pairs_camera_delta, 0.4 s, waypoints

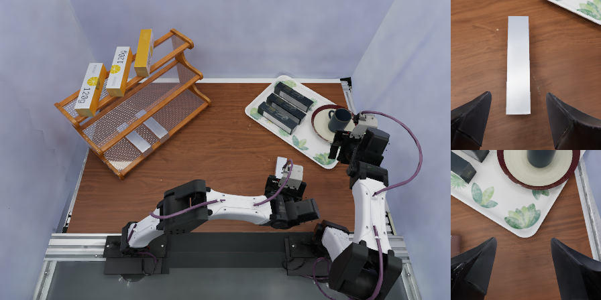R 392 -4 910, 13 -42 90, 99 15 -7, 67. L 190 129 931, 17 -52 84, 98 18 -9, 66. Camera 966, 1 -49 -87

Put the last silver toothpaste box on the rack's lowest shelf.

R: position x=+0 y=+0 z=+0 grip=+1 | L: position x=+2 y=+26 z=+58 rotation rx=+0.0 ry=-0.8 rz=-0.1 grip=+1
